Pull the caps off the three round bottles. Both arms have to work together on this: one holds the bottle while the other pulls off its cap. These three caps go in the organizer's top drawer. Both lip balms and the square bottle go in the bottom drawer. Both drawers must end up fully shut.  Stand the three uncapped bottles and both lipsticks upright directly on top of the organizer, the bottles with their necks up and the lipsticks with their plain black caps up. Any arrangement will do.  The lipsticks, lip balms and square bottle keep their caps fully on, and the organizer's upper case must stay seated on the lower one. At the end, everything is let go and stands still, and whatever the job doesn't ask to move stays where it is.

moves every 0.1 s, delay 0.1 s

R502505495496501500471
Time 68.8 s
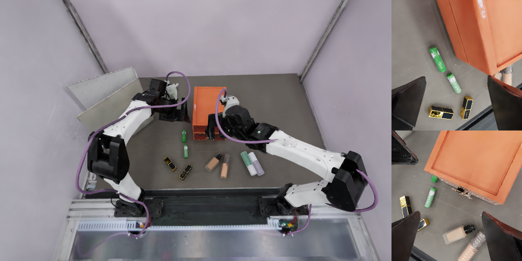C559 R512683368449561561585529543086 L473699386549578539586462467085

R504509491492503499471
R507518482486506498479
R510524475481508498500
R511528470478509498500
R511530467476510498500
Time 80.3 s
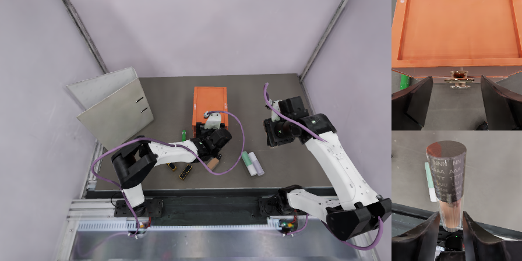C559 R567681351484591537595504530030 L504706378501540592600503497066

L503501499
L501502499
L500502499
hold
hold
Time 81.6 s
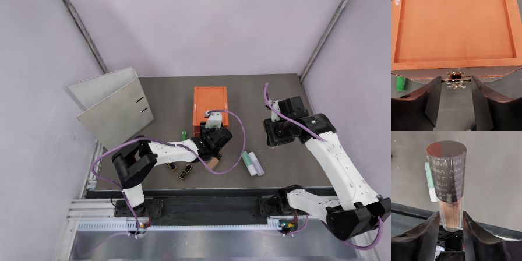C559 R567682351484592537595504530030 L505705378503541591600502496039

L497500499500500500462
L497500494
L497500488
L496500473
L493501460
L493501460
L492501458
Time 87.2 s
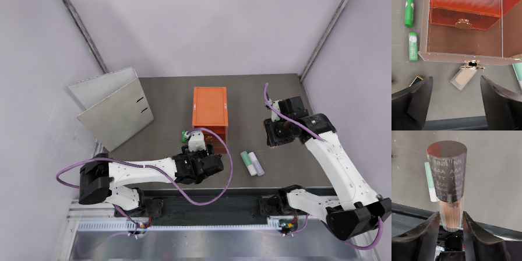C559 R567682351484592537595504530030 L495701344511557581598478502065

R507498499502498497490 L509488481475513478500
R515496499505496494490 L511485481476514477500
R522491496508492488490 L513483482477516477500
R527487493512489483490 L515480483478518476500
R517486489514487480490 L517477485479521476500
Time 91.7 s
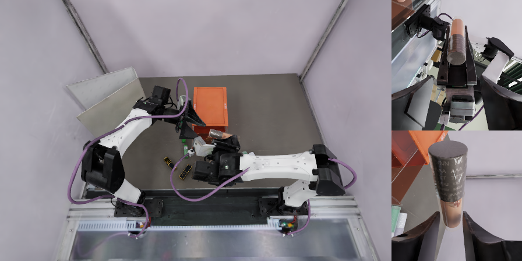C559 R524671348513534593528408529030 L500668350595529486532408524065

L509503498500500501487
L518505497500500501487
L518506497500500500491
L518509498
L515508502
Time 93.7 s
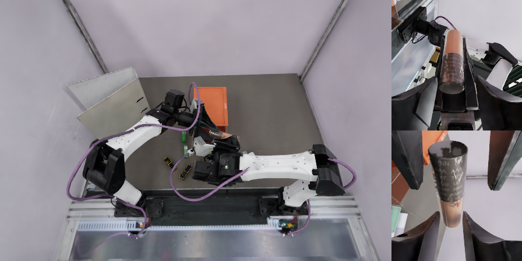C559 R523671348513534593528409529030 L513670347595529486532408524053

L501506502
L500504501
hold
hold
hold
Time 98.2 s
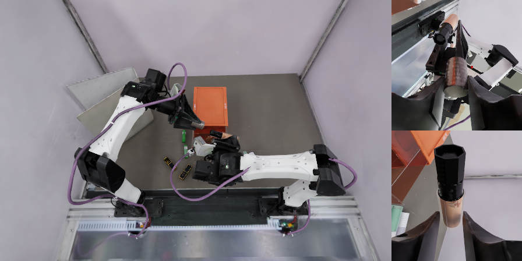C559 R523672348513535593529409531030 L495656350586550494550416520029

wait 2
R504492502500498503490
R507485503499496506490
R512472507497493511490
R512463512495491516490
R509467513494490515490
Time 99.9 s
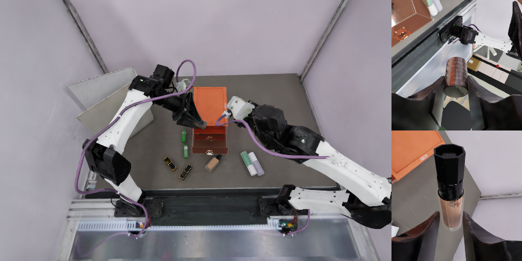C559 R542645367477547585555434552030 L497662354580560493559420489029

R462473541496470530490 L497528508521516517490
R456478542496468530490 L496527508521516517490
R453482542498468531490 L495526507521516518490
R451482541499468533490 L495524506520517518490
R456476529503474528490 L494519506515512515490
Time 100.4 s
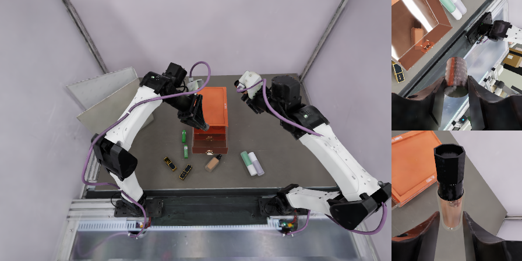C559 R539648383451550571558458569030 L499668356568573496565437458029

R459478527504475527490 L493519506513512514490
R461483527505476526490 L491520506513511515490
R465488527504478525490 L492517506512511514490
R469502529502480523490 L494517505512512513490
R469510526501480522490 L493516506512512513490
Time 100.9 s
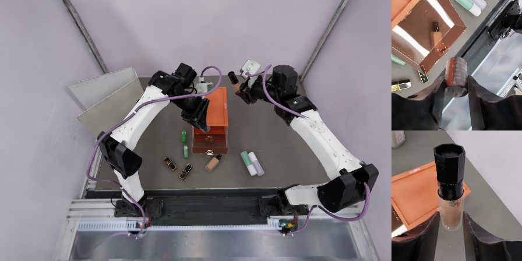C559 R531652394430539560555474580030 L499672357559581499564452440029

R469511526502479522490 L493517507512512514490
R470513525502480522490 L493516507512513514490
R472514523503480521490 L493516507512513514490
R473514520503480521490 L492516507512513514490
R479503514505483517490 L491514507509510512490
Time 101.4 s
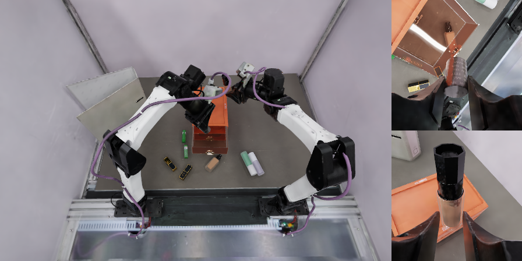C559 R524667404417529548548490587030 L499675359551586502558468425029

R481505512505483517490 L492513508509510512490
R482508510505483517490 L492513509510511512490
R481515511504483518490 L493515508511512513490
R484525508502484515490 L493517508513516515490
R488527504503485513490 L492518510515518516490
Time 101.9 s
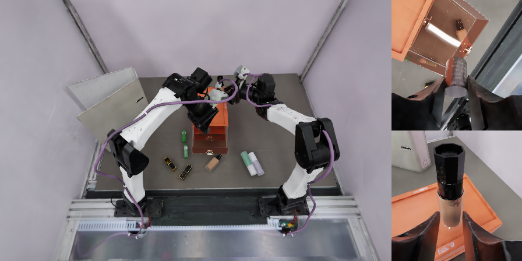C559 R518678411410517539540501592030 L500677360543590506549482415029

R493510499505487510490 L492520513516520517490
R497495497508489508490 L491522516517521517490
R499486495508491505490 L491524517517522517490
R500485495508492504490 L491526518517523518490
R500497494506492503490 L492524519518523517490
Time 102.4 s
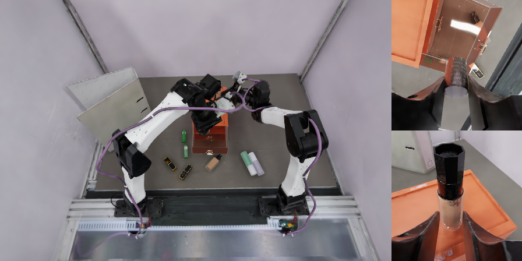C559 R516683412407511536536503593030 L499681363534593512530501405029

R500506494505492503490 L493522520519524516490
R500513494504493502490 L493526518516519513490
R499519495502494502490 L492526516514515510490
R499514495502494501490 L493515514511509506490
R499505496503494502490 L494502512509506503490
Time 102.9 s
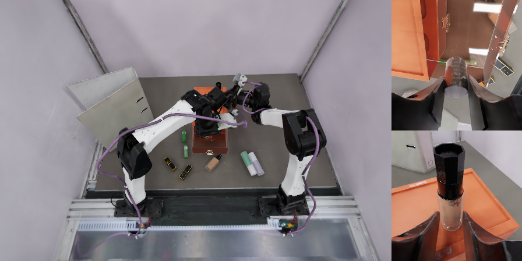C559 R516687411406509534535501594030 L498694366522596516504516401029

R500502495502494501490 L497491511508503501490
R500502495502494501490 L495491507507502501490
R500503495501494501490 L494504506506501502490
R500503495501494501490 L494514505505501501490
R500503496501495501490 L494517503504500502490
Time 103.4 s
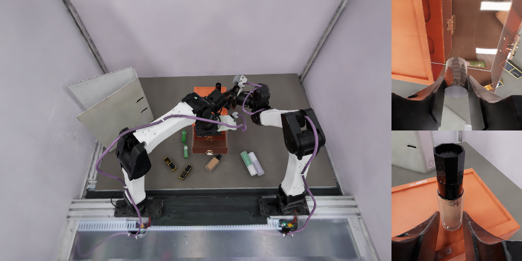C559 R516687411406508533533500594030 L499694368524595520501520402029

R499501496501496500490 L496519504503500501490
R499501497 L498517505503500501490
R499501498 L498517505
L497514504
L497511504
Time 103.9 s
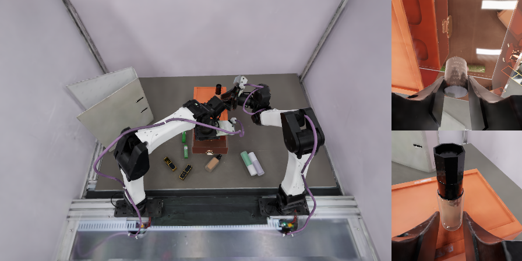C559 R516687410404507529529499596030 L498702368523595521501521402029

L497510504
L496509503
L496509503
L495511502
L495509502
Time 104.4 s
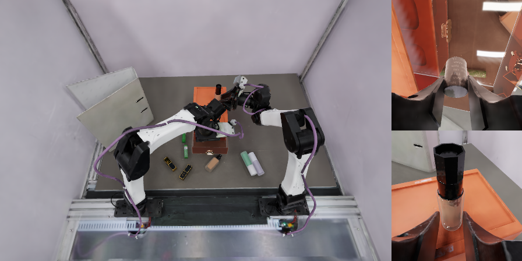C559 R516687410404507529529499596030 L499705368524595521501522402029

L495506502
L495503502
L495502502
L494502502
L494502501
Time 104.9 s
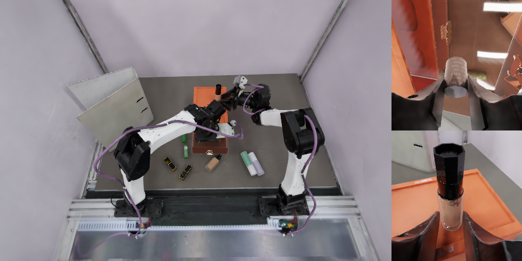C559 R516687410404507529529499596030 L499706368523595522501522403029

L496501501
L497500501
hold
hold
hold
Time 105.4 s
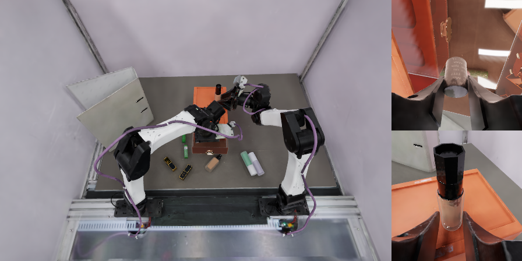C559 R516687410404507529529499596030 L498707368522595523500523403029

R500489501504500501519 L501498501501500499514
R500478502508500502519 L502496502502500498513
R500478503508500502519 L502496502501500498512
R500477503509500502500 L502496502
R505482499504500501500 L501491500
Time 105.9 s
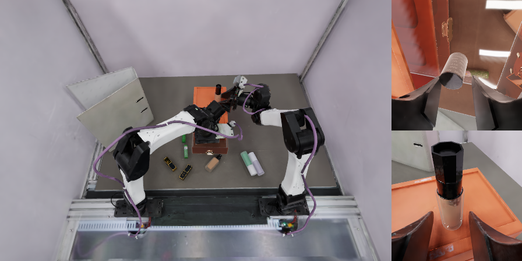C559 R516687410404507529529499596048 L498706369523595523500524403041

R510488496500500500500 L500485498499500500500
R522482491 L500470498
R532473487 L501456499499501500500
R532469484505500502500 L501456499
R520474485506498502500 L500461495498509502500
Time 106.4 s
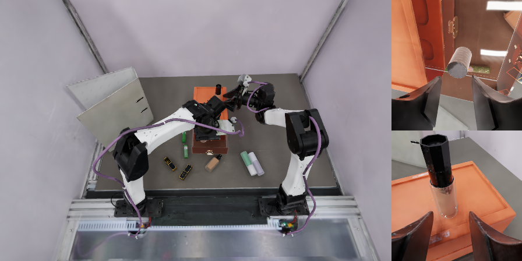C559 R523686410406510531532504595049 L499698370524594525500526403041

R506483487505496501500 L498469492497517505500
R498491489503496501500 L502470489497524507500
R498492490503497501500 L507470487496528506500
R498491491504497501500 L513478482495530507500
R498490492504497501500 L517487477494531508500
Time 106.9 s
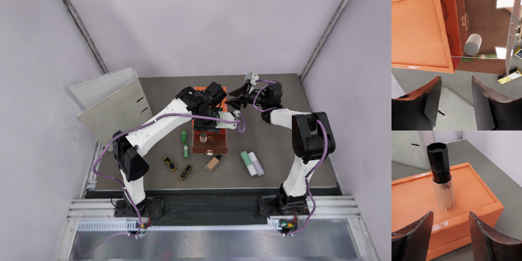C559 R527683409406509532532503595049 L502678370529592525479531407041

R498490493504497501500 L521497470494531509500
R498489495505498501500 L524501466494531509500
R499491497504499501500 L528508463495530508500
R500495499 L531514461496529507500
L525518469496522506500
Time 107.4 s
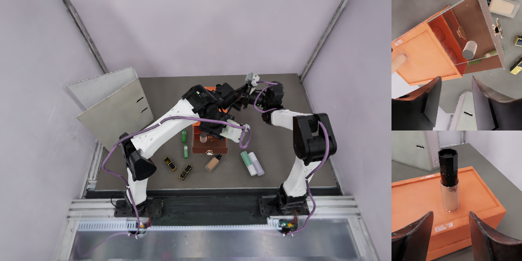C559 R527680407405507530530499595049 L512674360529594515445530422041

L526525471497519506500
R500502501 L527532473497517506500
R500502501 L531539471498517506500
R500502501 L527532479498513504500
R500502501 L528534483499512503500
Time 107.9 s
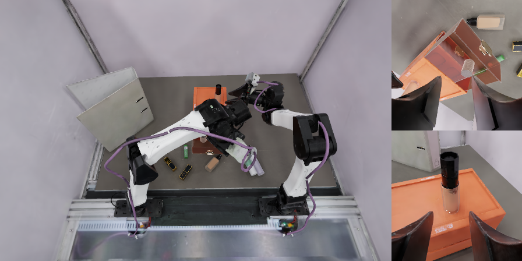C559 R527680407405506530530499596049 L521680347528596509427527437041

R500502501 L529537488500510503500
R500502501 L531544486501511504500
R500502501 L527539488500509504500
R500502501 L528542490500510504500
R500502501 L528543495501509503500
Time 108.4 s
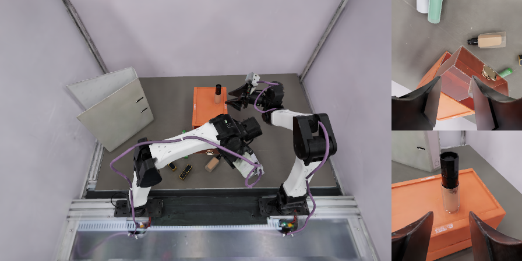C559 R527680407405506530530499596049 L529689342527596507420526446041

R500502501 L530549496502510503500
R500502500 L524543497501508504500
L525545498501508504500
L525544503501508503500
L526547506501508503500
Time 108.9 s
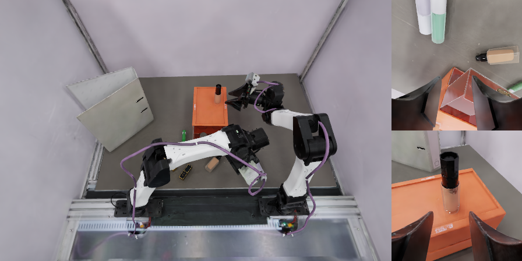C559 R527680407405506530530499596049 L538701342526596507414526455041

L521543505500507503500
L518540507500507503500
L516533508500506502500
L514529509500505502500
L513529508500504502500
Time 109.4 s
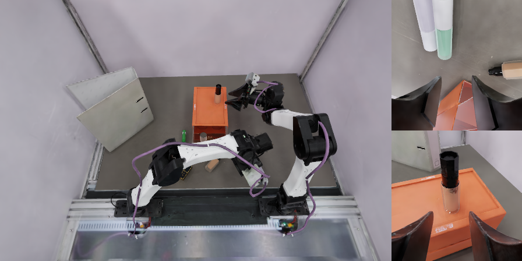C559 R527680407405507530530499596049 L544712343525597506410525463041

L512525508500503502500
L511520509
L510517509500502501500
L508516509
L507518509500502502500
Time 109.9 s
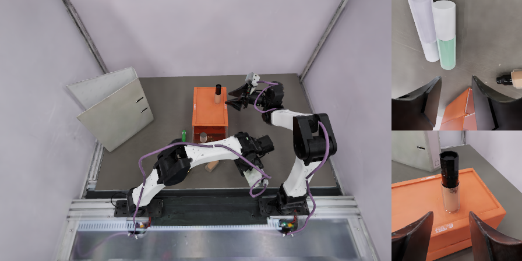C559 R527680407405507530530499596049 L547717345524597506409525467041

L507519509
L505517507
L504515506
L503512505
L502511505
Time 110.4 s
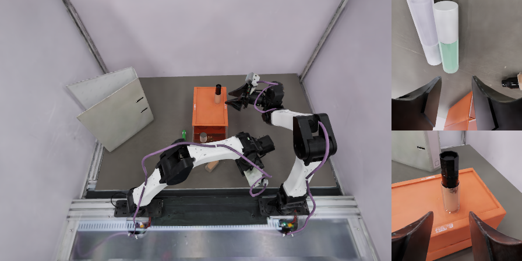C559 R527680407405507530530499596049 L548719346524597506408525469041

L502511505
L502512504
L501511504
L499508502
L499502500
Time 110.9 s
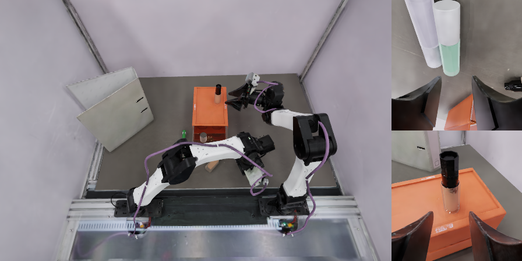C559 R527680407405507530530499596049 L549722347522597506408523468041

L500498499
L501497499
L500498499
L500498498
L499500498
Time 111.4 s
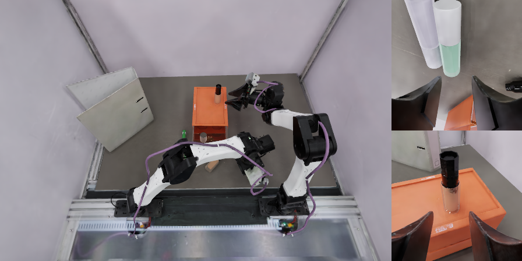C559 R527680407405507530530499596049 L549721347523597506408524468041

L498500498
L499500498
L499500498
L498500498
L499500498
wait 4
L502507503499501500500
L505512507
L506513507499502500500
L507518507
L506519506
